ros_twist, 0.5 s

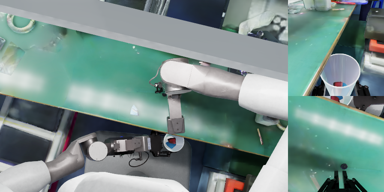R 344 -77 23, 4 1 -100, -16 99 0, 8. L 185 -111 -69, 17 -94 -30, -98 -18 1, 56. Camera 151 -20 1113, 15 2 -99, 10 -99 0

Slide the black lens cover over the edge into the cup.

right_twist: {linear: {x: 0.021, y: 0.017, z: -0.018}, angular: {x: 0.00, y: 0.00, z: 0.00}}
right_gripper: {position: 0.008}
left_twist: {linear: {x: 0.003, y: 0.020, z: -0.001}, angular: {x: 0.00, y: 0.00, z: 0.00}}
left_gripper: {position: 0.043}
